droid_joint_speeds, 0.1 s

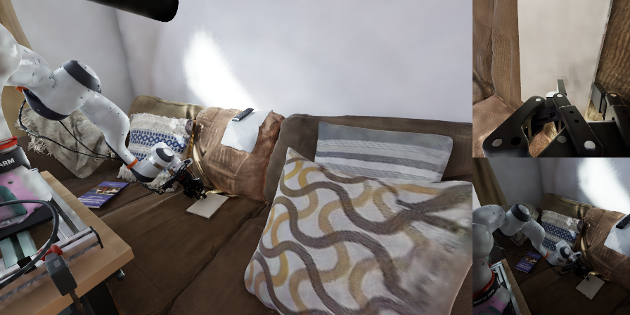R joints 53 96 -38 -90 8 158 21, 563 -19 11, 17 -67 -72, -25 68 -69, 34. Camera 26 -636 585, 73 55 -40, 60 -80 -1

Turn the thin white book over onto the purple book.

[-0.01, 0.01, 0.01, 0.01, -0.01, -0.02, 0.00, 1.00]
